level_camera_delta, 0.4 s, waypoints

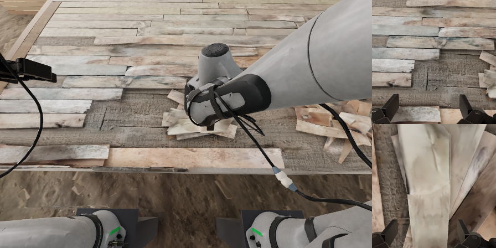R 101 639 348, 7 100 -3, 1 3 100, 90. L -359 315 283, 1 87 49, 100 -2 1, 90. Camera 706, 0 89 46, 100 0 0

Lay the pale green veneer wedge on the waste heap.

R516540497503500501500
